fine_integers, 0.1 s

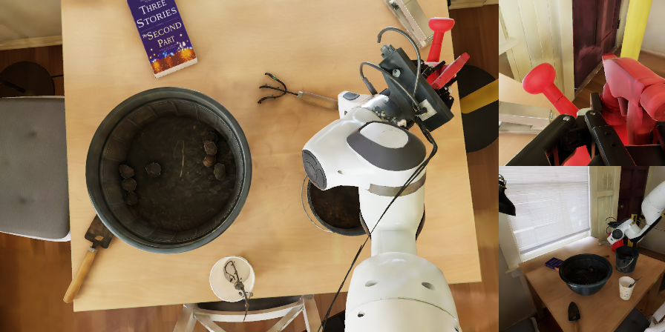R 605 -559 168, 14 -92 -36, -99 -15 0, 33. Camera 549 -159 947, 9 0 -100, -46 -89 -4
60468,-55934,16833,16076,-13806,10979,3294

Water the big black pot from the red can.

60405,-55901,21100,16096,-13813,10942,35
